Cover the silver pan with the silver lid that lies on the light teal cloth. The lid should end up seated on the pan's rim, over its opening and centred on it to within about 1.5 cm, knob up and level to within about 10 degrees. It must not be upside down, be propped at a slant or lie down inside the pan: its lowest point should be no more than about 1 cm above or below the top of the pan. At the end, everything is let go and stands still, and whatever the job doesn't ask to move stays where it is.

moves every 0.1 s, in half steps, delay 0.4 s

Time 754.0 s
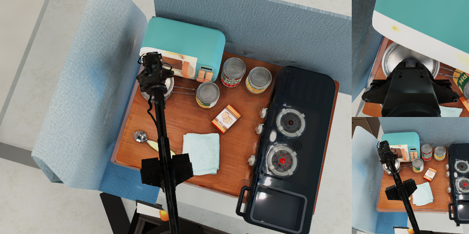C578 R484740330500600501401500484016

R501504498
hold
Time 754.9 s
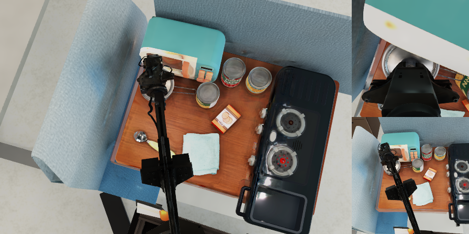C578 R484743329500600501401500484016

R496518495
R497514498
R496508500499500502515
R497504498500500500515
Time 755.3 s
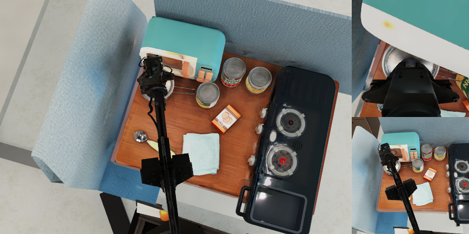C578 R485744329500600501401500485016

R497502498500500500513
hold
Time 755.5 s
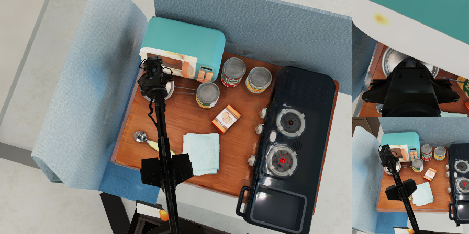C578 R485745329500600501401500485016

R496500500
hold
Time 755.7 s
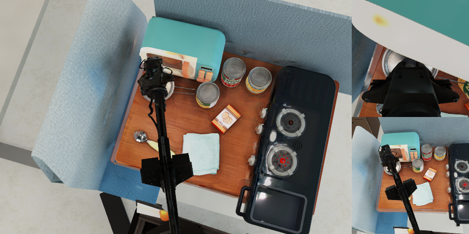C578 R485746329500600501401500485029

hold
R500480500500500500513
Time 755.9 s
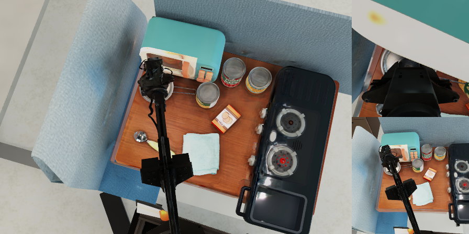C578 R485746329500600501401500485030

R500460500500500500513
R503444472500500500516
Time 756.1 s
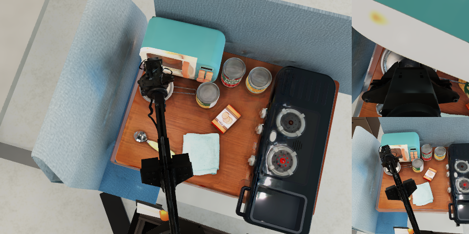C578 R484746329500600501401500485030

R508438444499500502509
R513426427502500501505
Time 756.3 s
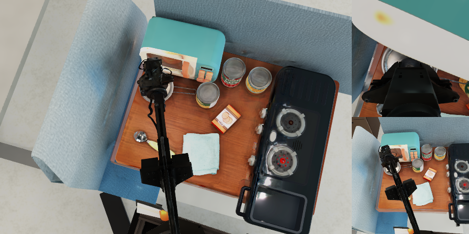C578 R484746329500600500401500485039

R514422422
R513416427
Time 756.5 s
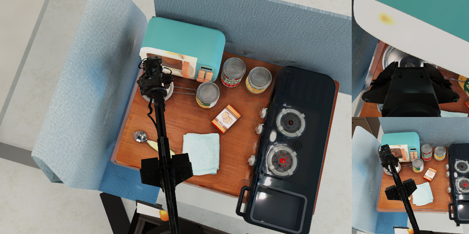C578 R484743327500600499401500485046

R511412434
R508444463
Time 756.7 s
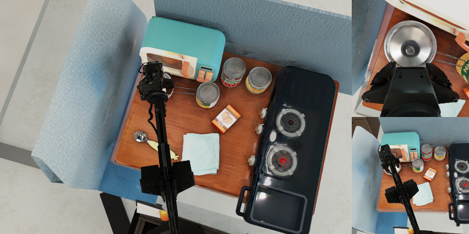C578 R485737319500600498401500485050

R505476484
R502496497
